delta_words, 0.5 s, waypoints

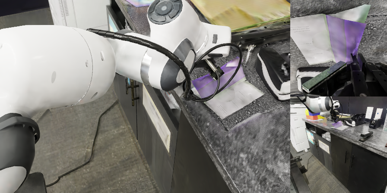R 185 615 673, 43 81 40, -52 -14 84, 9. Camera 682, 0 73 68, 100 0 0

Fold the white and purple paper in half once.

R left 1 down 25 away 8 tipaway 1 cw 1 close 8
